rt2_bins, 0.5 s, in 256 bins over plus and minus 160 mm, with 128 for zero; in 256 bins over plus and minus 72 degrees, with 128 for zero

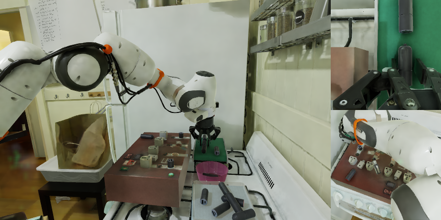R 775 202 79, 19 30 -93, 82 -57 -1, 31. Camera 278 -530 420, 38 90 -20, 92 -39 -4

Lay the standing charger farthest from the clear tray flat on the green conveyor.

0 102 126 186 146 121 144 166
